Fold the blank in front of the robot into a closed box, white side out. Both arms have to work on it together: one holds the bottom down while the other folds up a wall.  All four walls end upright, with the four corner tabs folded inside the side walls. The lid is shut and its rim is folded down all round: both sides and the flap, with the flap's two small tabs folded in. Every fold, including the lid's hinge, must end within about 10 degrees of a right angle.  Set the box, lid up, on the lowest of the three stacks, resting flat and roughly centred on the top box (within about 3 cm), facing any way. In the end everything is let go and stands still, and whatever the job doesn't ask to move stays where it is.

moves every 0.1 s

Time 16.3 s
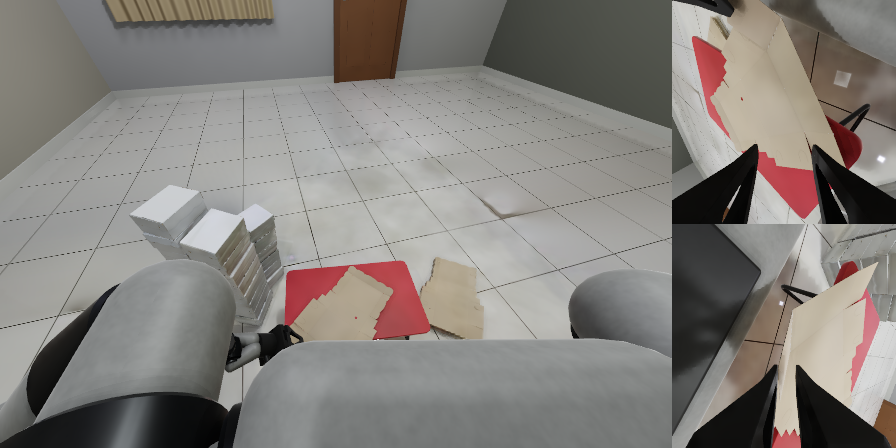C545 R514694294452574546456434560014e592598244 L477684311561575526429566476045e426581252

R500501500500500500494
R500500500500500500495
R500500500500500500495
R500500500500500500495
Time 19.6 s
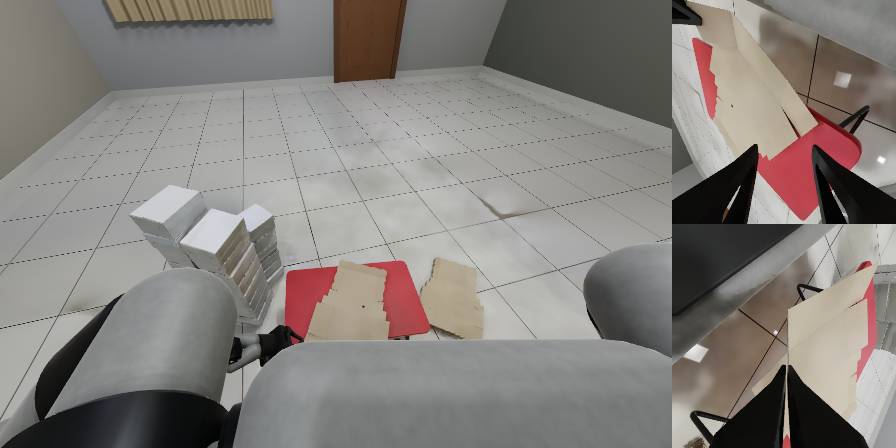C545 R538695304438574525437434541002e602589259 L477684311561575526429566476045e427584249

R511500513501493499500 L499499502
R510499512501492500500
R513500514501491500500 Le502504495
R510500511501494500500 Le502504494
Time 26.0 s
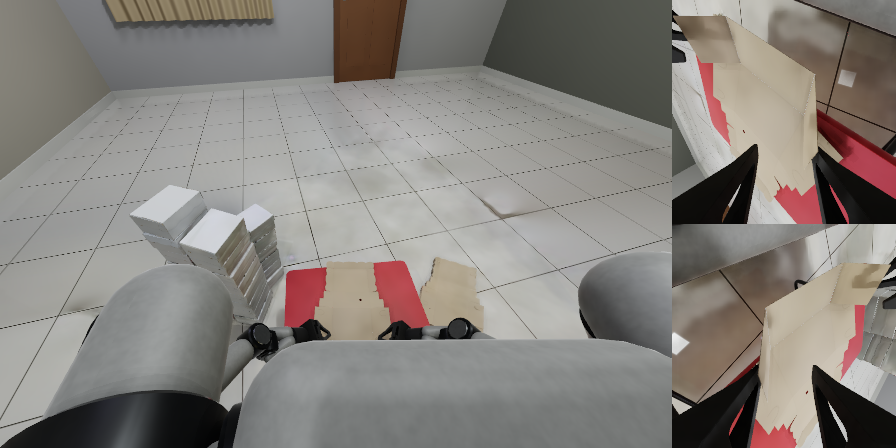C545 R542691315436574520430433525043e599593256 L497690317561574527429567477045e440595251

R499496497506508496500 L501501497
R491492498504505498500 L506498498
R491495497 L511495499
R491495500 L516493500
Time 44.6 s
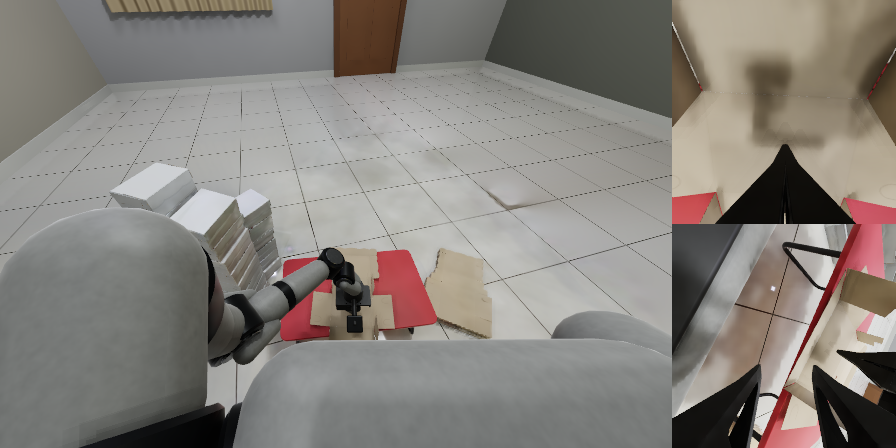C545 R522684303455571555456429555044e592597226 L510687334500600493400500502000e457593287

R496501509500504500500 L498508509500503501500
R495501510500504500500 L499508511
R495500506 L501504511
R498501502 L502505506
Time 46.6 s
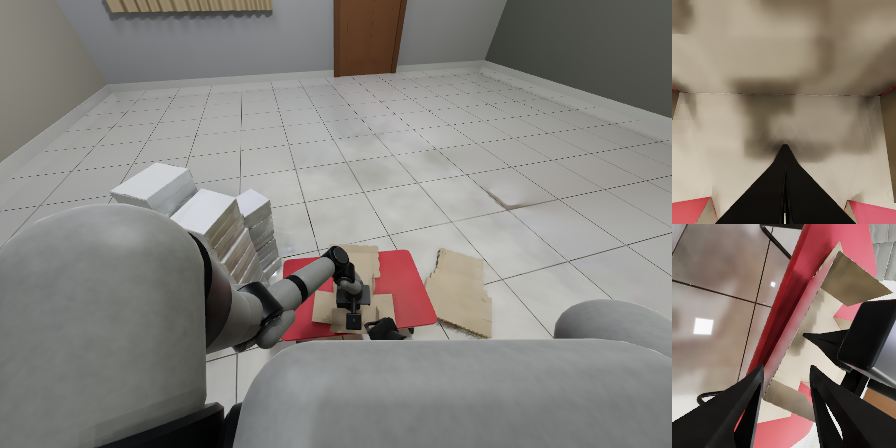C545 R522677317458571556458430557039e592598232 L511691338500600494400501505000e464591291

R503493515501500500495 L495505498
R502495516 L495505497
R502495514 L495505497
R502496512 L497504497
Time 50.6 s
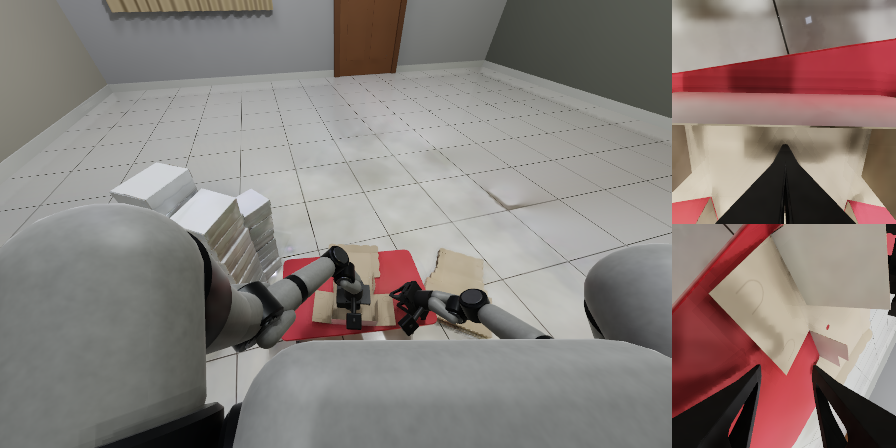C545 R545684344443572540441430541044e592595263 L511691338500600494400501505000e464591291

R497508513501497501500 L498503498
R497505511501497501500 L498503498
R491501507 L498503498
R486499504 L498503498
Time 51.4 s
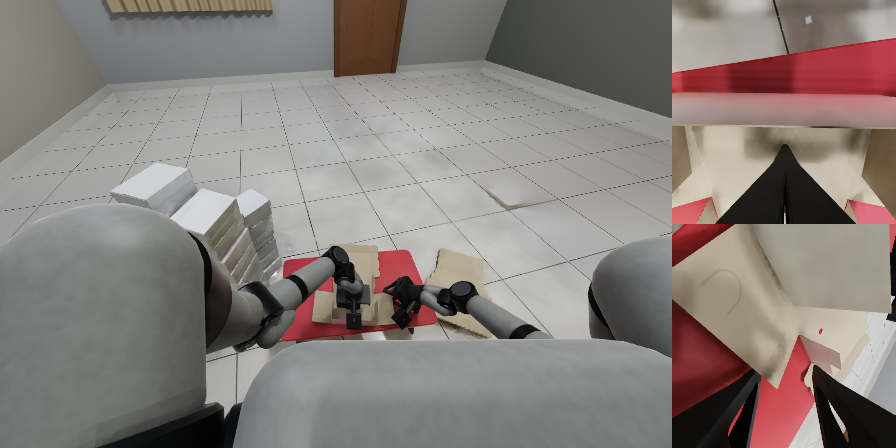C545 R541684349442572539440430539044e588596267 L511691338500600494400501505000e464591291

R492490498 L497504498
R490491497 L498504498
R487488498 L498503498
R488489497 L498504497
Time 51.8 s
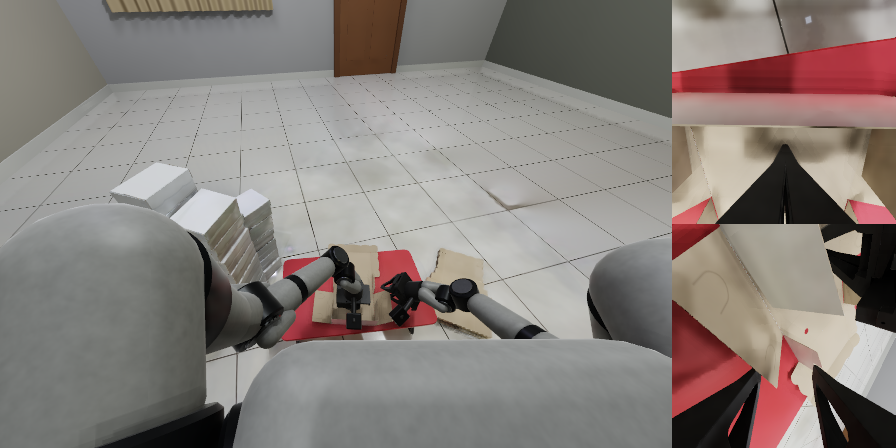C545 R538679349442572539440430539044e590596265 L511691338500600494400501505000e464591291

R486490497 L498504497
R485492497 L498504497
R484494496 L498503498
R484494496 L498503498
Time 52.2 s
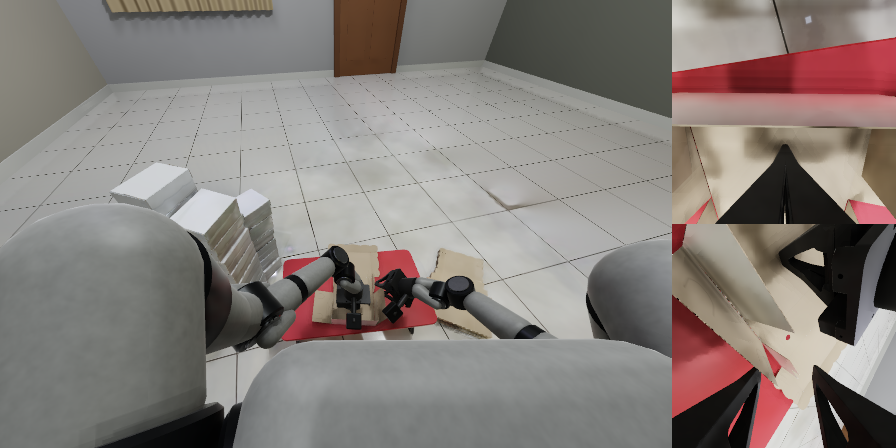C545 R533675349441571539440430538044e591596264 L511691338500600494400501505000e464591291

R489496497 L498503497
R490497499 L498504497
R488497499 L498504498
R487497498 L498503498
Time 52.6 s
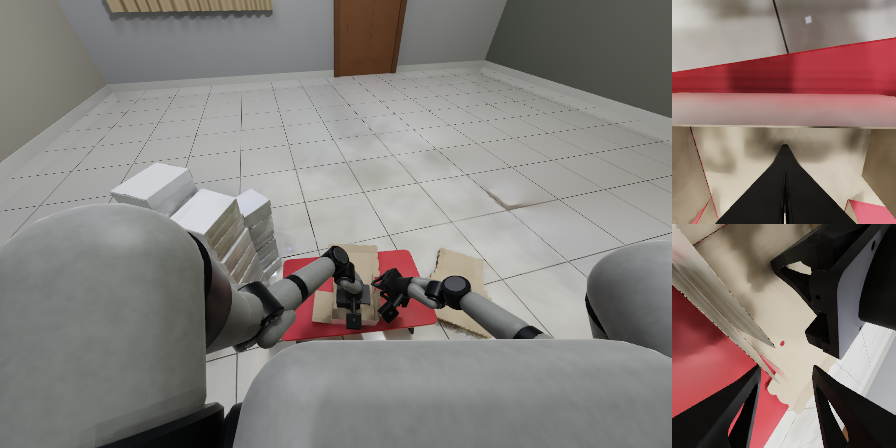C545 R530674349442572539440430539044e590596264 L511691338500600494400501505000e464591291

R489497499 L498504497
R491499499 L498504497
R493499499 L498503497
R494499498 L498504497
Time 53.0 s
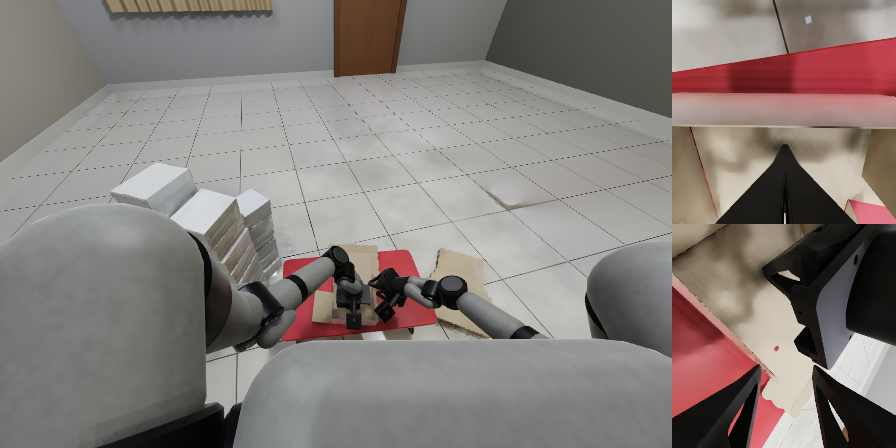C545 R527674349442572539440430539044e590596264 L511691338500600494400501505000e464591291

R501496498501499501500 L498504498
R507493497501498501500 L498503498
R512491496501497500500 L498504497
R514491496502497500500 L498504497
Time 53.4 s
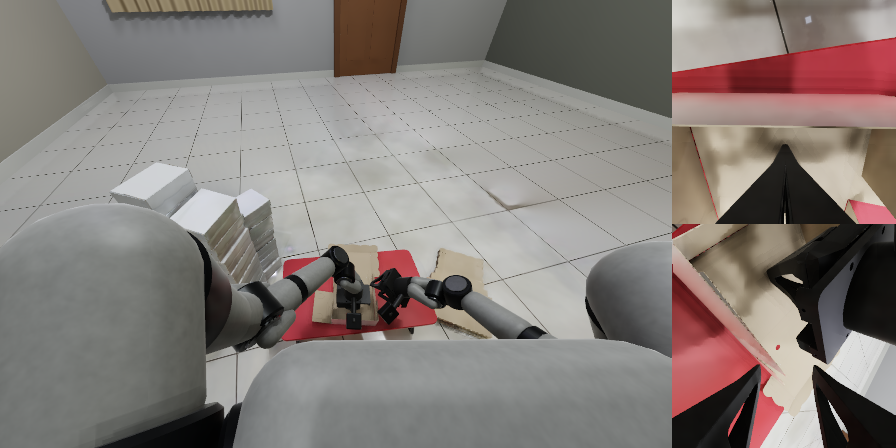C545 R530672348441572537439430537044e592595263 L511691338500600494400501505000e464591291

R513489499502497500500 L498504497
R513489498502497501500 L498503497
R512490498502497501500 L498504497
R511493506502497500500 L498503498
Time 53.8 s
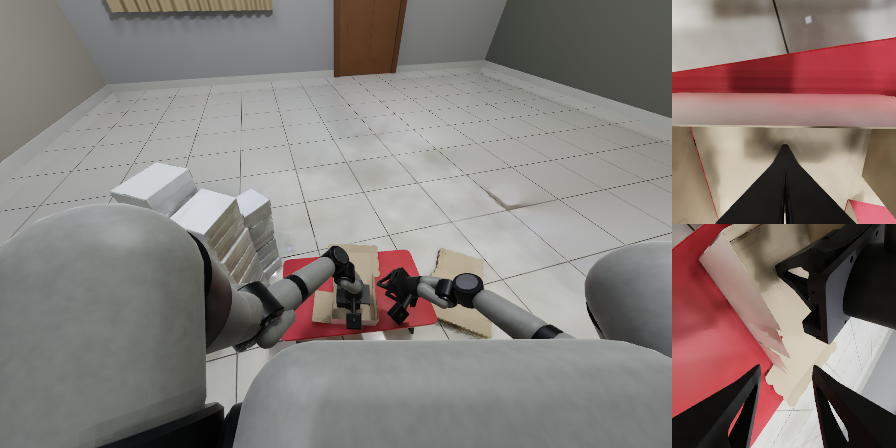C545 R534669346439571536437430533044e595592263 L511691338500600494400501505000e464591291

R507498512502497500500 L498503498
R506500518503497500500 L498504497
R504501517502497500500 L498504497
R504500517502497501500 L498503497
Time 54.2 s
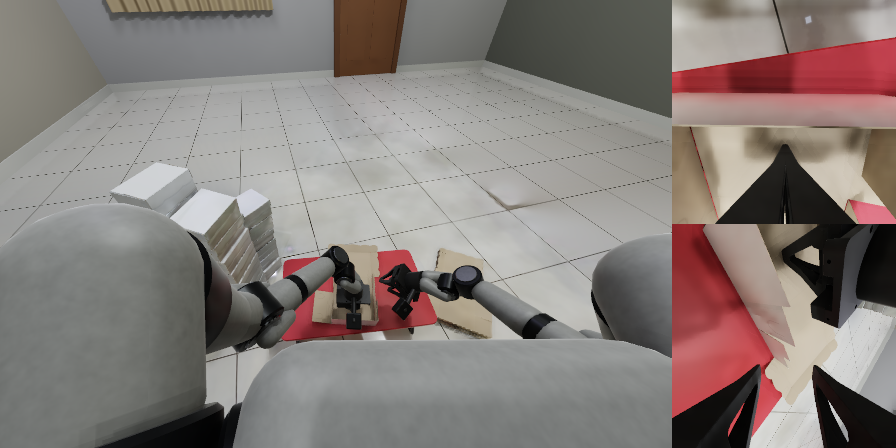C545 R536670351438571534435430529044e593592268 L511691338500600494400501505000e464591291

R504499518503497501500 L498503497
R504499517503498500500 L498503498
R502500516502498500495 L498504498
R502501516502497501495 L498504498
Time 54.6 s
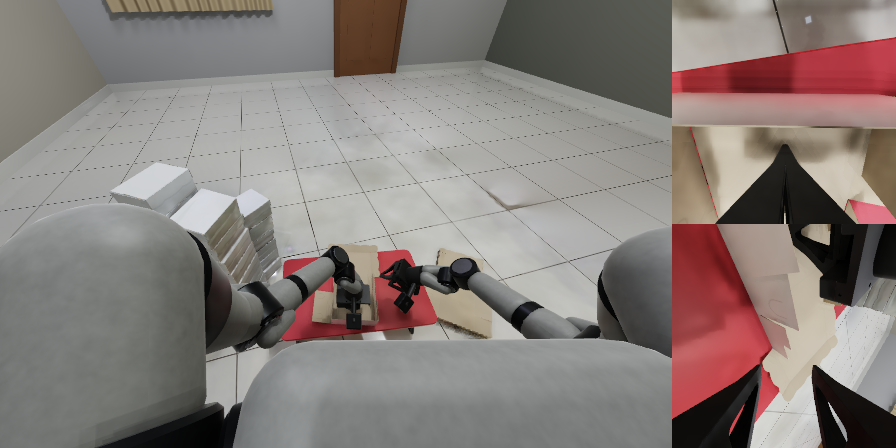C545 R538672356438571534434430525041e589591274 L511691338500600494400501505000e464591291

R502502517502497501494 L498503497
R501500518502497501494 L498504497
R500500518502497501494 L498504497
R500500519502498501495 L498503497
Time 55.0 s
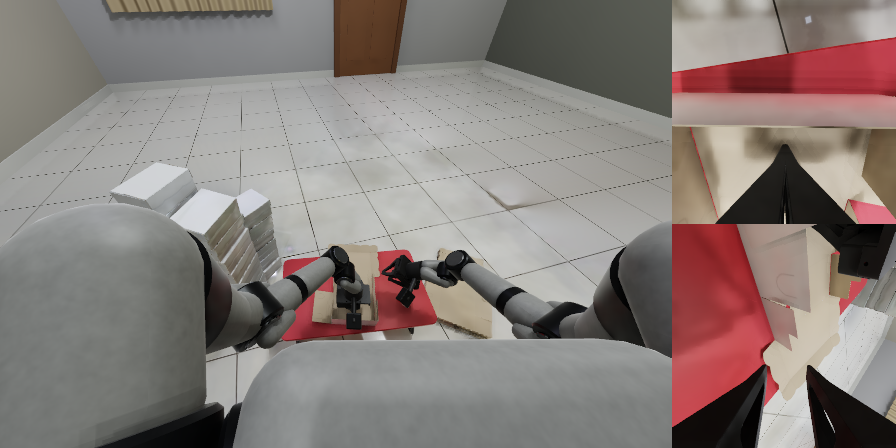C545 R540674362437570533432430521033e583590282 L511691338500600494400501505000e464591291

R500501518502498501500 L498503497
R498498512 L498503498
R496498512502498501500 L498503498
R499502513502498501500e484501517 L498504498
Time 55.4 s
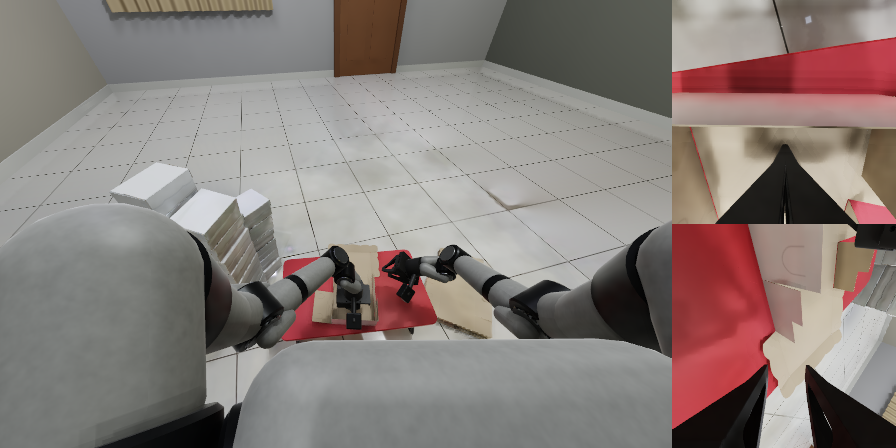C545 R541675366437570532431430518032e577588290 L511691338500600494400501505000e463592291

R498503517502497501500 L498504497
R492504515501497502500e497512514 L498504497e479527494
R493509513501496502500e504517512 L495506498e475533494
R501510513501497501500e506521510 L497506498e477532497
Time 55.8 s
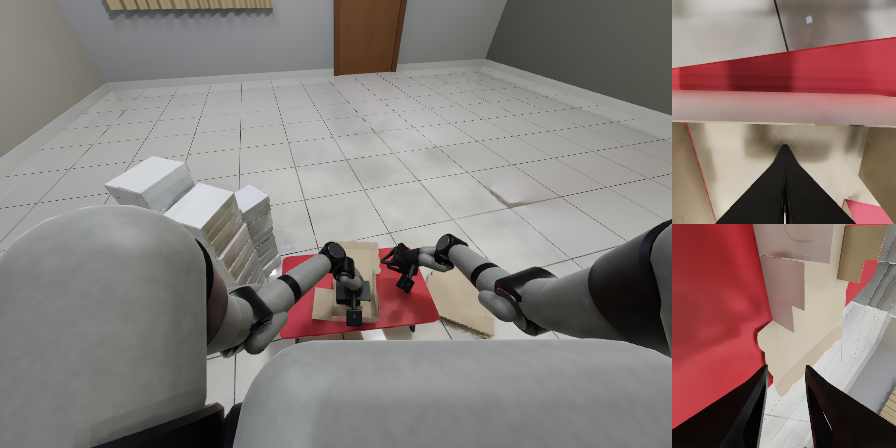C546 R543671370436570531430430514032e575586293 L514685338501600494400501504000e461592288

R502509514501497502500e507521509 L498503498e477530499
R502507512501498502500 L497503496e482522498
R501506511502498501500e505517506 L497503496
R501507510502498500500e505514506 L497503496
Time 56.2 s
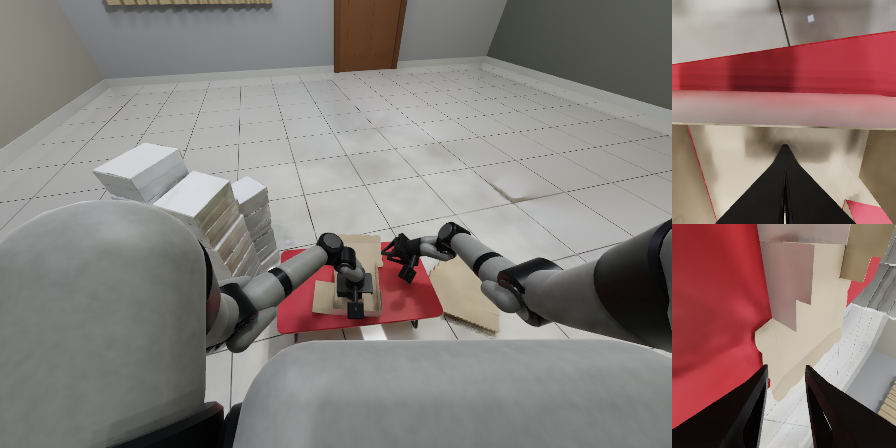C545 R540663379434569529430429510032e575582301 L513675343502600495400502503000e456589293

R502507510 L496502494
R503508508501499500500 L495502493
R501509505 L495502493
R500508505501498501500 L495502493
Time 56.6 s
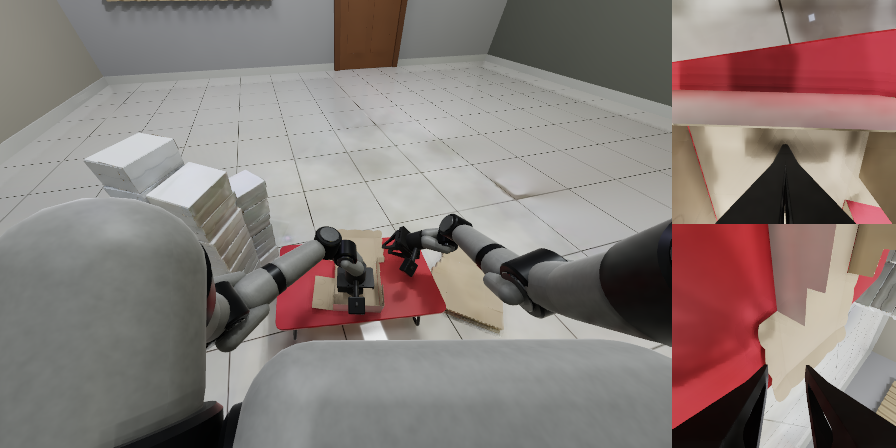C546 R547658374434569529429430508032e582579296 L520668336502600495400502502000e459587285

R501506505 L495502493
R500505506e500511502 L495502492
R500504505501499500500e501508504 L494502491498502502500
R500500500500500500500 L500500500500500500500 B500500500
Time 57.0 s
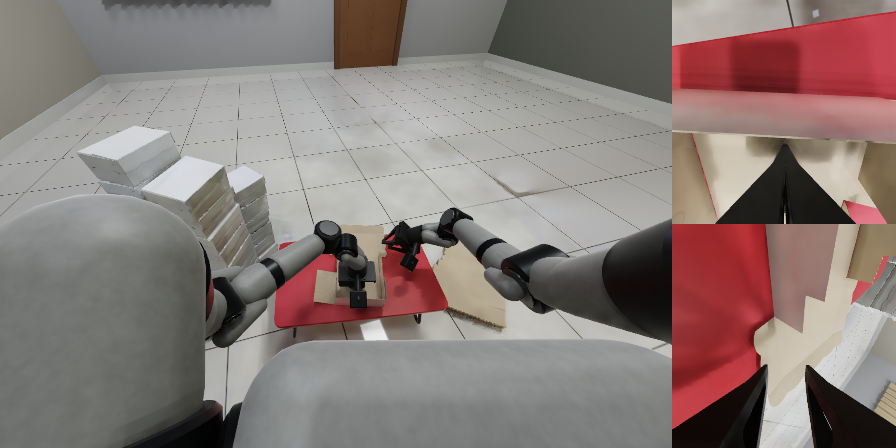C545 R546652378434569531430429507032e580576296 L519662340504600496400504504000e455584290

R500500500500500500500 L500500500500500500500
R502503497 L500499500
R502504497 L497499495
L496498495
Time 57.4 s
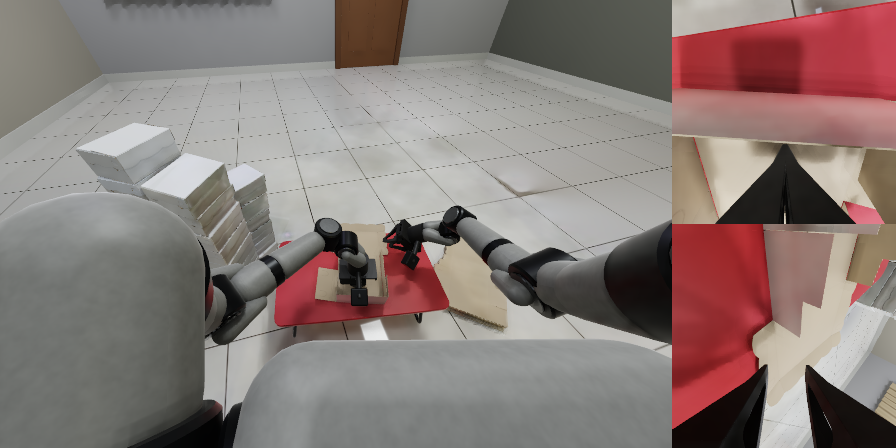C545 R544653378435570530429430507032e580578296 L518662341506600497400506502000e454585289

Re490492506 L496498494e499496497
Re490491506 L496498494e499496497
R503498503e490496504 L496498494e499497497
R504497504e490499502 L496499493e499498496
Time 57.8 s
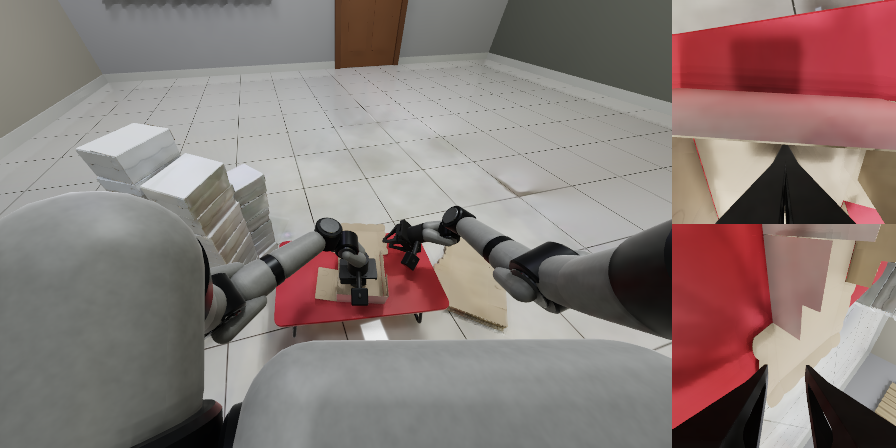C545 R544653378434569530429430507032e580576297 L518662341505600498400505502000e454585289

R499501498e490500501 L496499493e499498496
R498502497e490500501 L496498493e499498495
R501502500e489501501 L496498492e499498495
R502502501e489501501 L496499492e499499495
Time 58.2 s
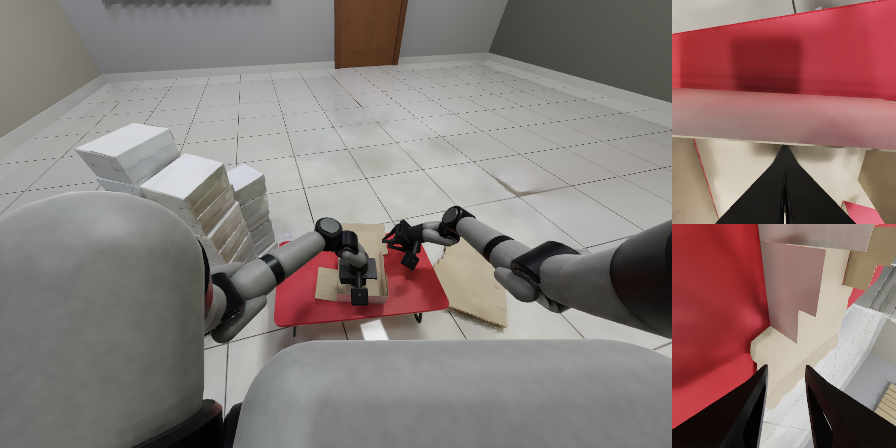C545 R543653377434569529429429507032e581575297 L518662341505600498400505502000e454584289

Re488502501 L496498492e499499495
Re489502501 L496498492e499498495
Re489502501 L496498492e499498495
Re489502501 L496498493e499498495
Re489502501 L496498492e499498495
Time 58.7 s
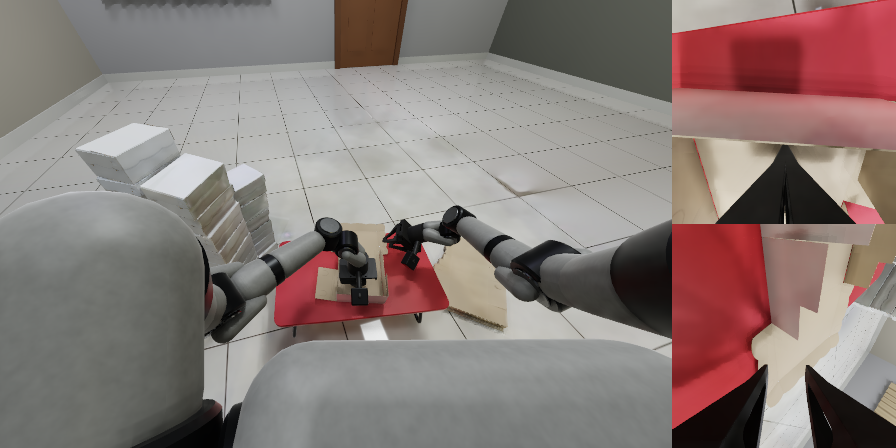C545 R543653377434569529429430507032e581575296 L518662341505600498400505502000e454584289

Re489503501 L496498492e499498495
Re489503500 L496499492e499499495
R502498496 L496498492
R505495491 L496496492
R510495489 L496495492
R514501485 L496495492
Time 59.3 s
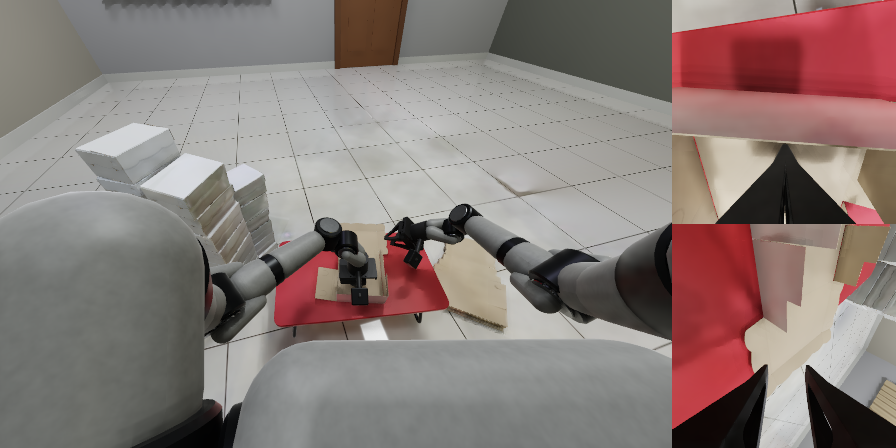C545 R545649376433568530430429506032e587576293 L518662341506600498400506501000e454584289

R512501484 L496494492
R510498485e517510481 L496493493
R510497486e515510481 L497492493
R507500490 L497492493
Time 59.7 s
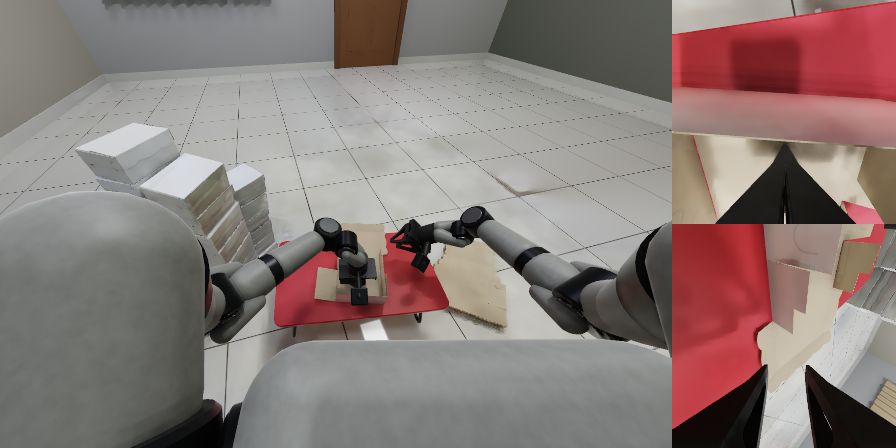C545 R548647371434569530429429506032e594578286 L517662341505600497400505501000e453584289

R505502488498501500500 L497492491
R504499487499503500500 L498493490498502502500
R505499485499503500500 L498493488498502502500
R508502483499504500500 L500492488498502502500
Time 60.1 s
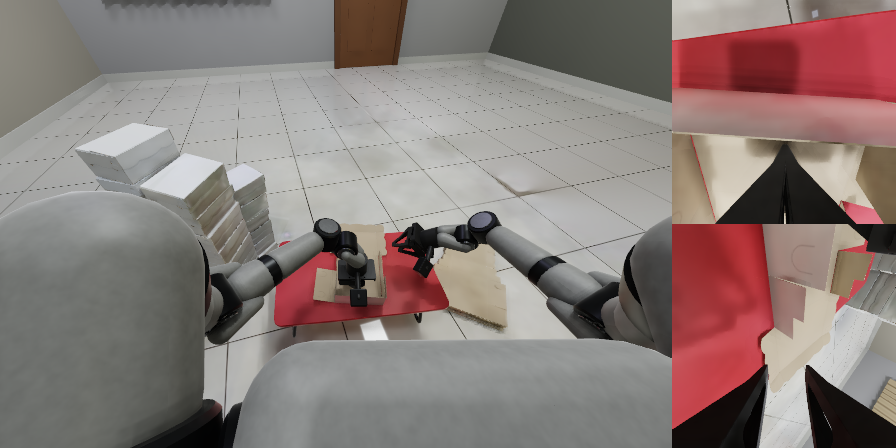C545 R548645366434568531430429509032e599579280 L516662340503600497400503501000e453584289

R508502483499504500500 L500493487497502501500
R506501484499503500500 L500493487497502501500
R507501485499503499500 L500493487498502501500
R505500485499504499500 L500493486498503501500e492494501
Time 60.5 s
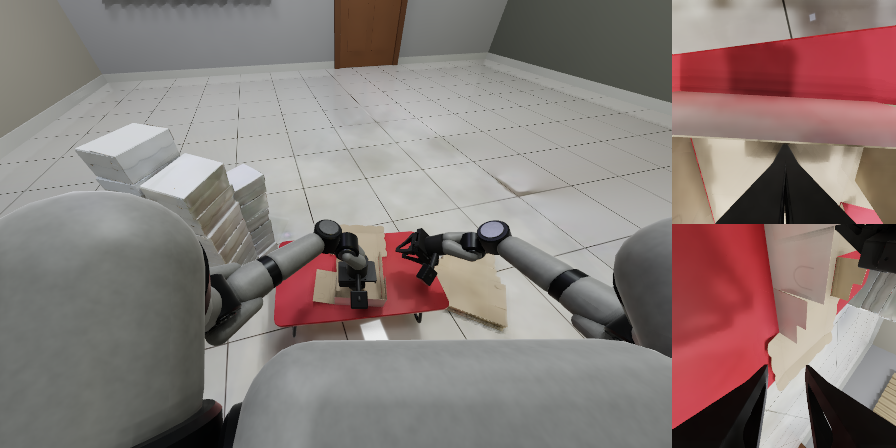C545 R550645361435568533431429512032e605578273 L516662338502600495400502501000e452584289

R504502484498504500500 L499493485497502501500e492493502
R503504483498504500500 L499493487497502501500
R503504483499504500500 L498493489498502502500
R502502483499504500500 L499493487497502502500
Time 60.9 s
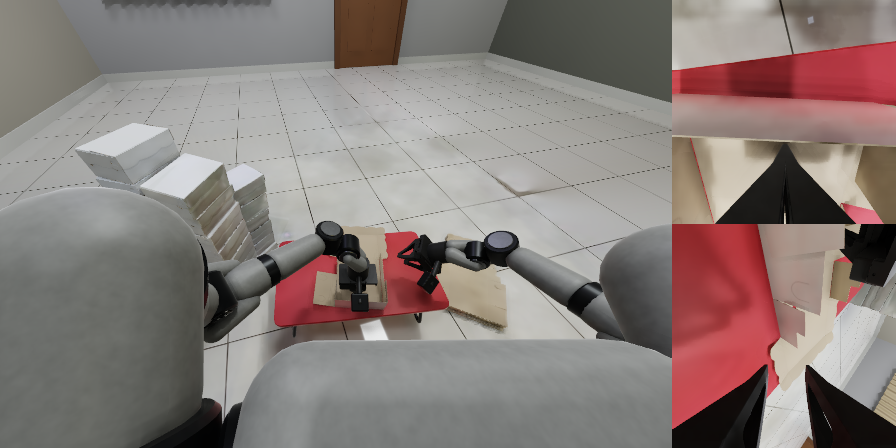C545 R550645355436568536433428517032e609577267 L516662336501600494400501502000e451582289

R503503483498504500500 L499493486497502502500
R503503484498504500500 L499493486497502501500
R502503489 L499493487498502501500e492493502
R502502489499503499500 L499493487498502501500e491492502
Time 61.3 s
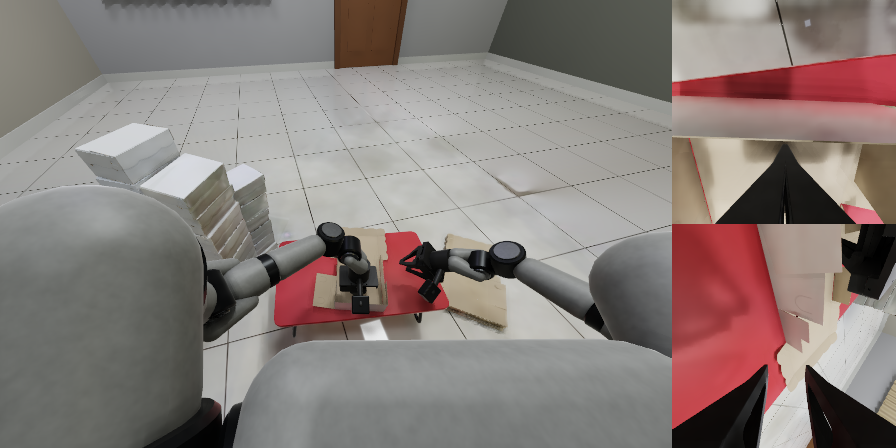C545 R551645350437569537434428521032e612575262 L516662334499600493400500502000e451581289

R502501487499504500500 L498493486
R501502483499503500500e508498484 L498493486
R503504483498503500500e507497484 L499493484
R501503482498504500500 L500493483
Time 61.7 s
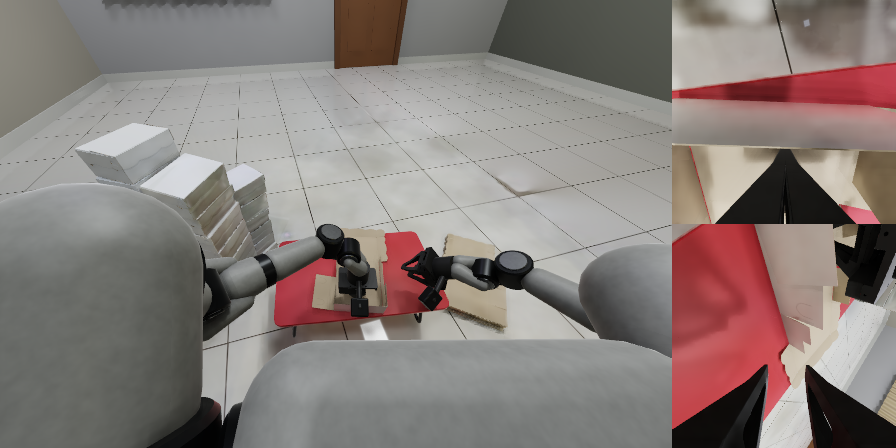C545 R551645344439568540435428525032e615573257 L515662332499600493400499502000e449580289

R501503483498504500500 L500493482498502500500
R501503483498504500500 L501494481497502500500
R502502488 L501494484497502500500e493495500
R501502488499502500500 L501493484497502500500e493494500
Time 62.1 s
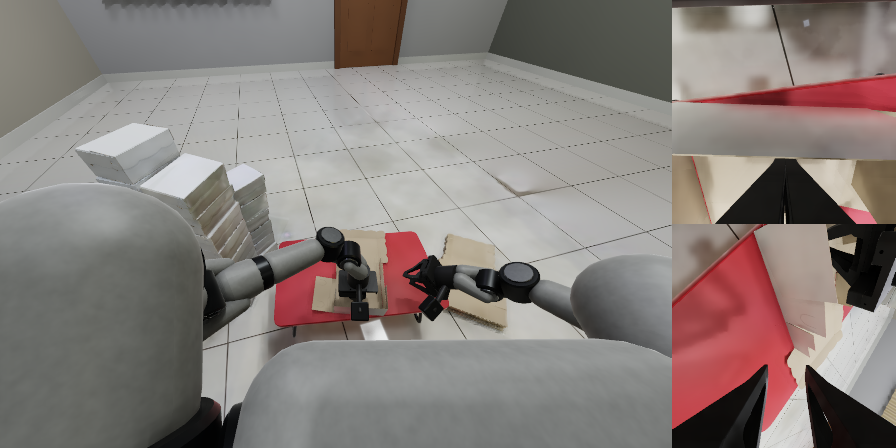C545 R551645339441569541437428529032e618570254 L516662330499600493400499503000e448580289

R501501488500503500500 L501492483497502500500
R499500484499503501500 L500493484
R500501482498503501500 L500493483
R501501483499504500500 L501493482
